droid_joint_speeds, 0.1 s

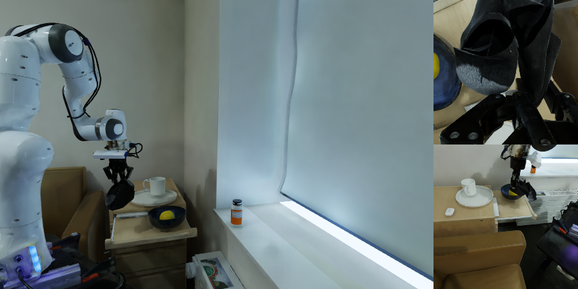R joints 11 8 14 -139 -5 147 -3, 443 219 199, 0 0 -100, -51 86 0, 25. Camera -217 -859 547, 78 61 -13, 61 -79 -1

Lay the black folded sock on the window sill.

[0.00, 0.00, 0.00, 0.00, 0.00, 0.00, 0.00, 1.00]
